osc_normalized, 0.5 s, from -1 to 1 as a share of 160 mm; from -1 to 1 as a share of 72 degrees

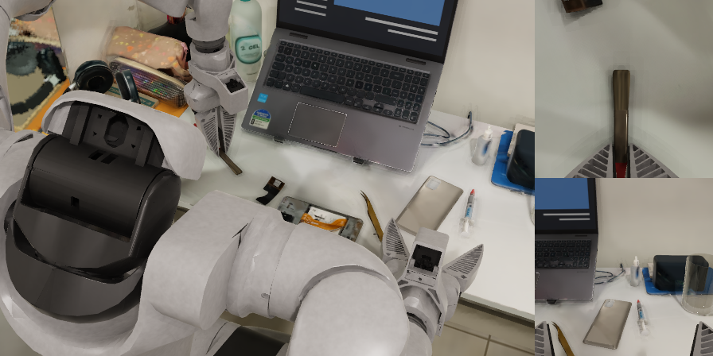R 360 -248 184, 94 3 -35, 2 -100 -1, 119. L 570 209 16, -3 -4 -100, -84 54 0, 10. Camera -361 -288 1009, 64 27 -72, 39 -92 0

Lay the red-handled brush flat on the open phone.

[0.000, 0.000, 0.000, 0.000, 0.000, 0.000, -0.98, -0.033, -0.077, 0.146, -0.005, -0.001, 0.011, 1.00]
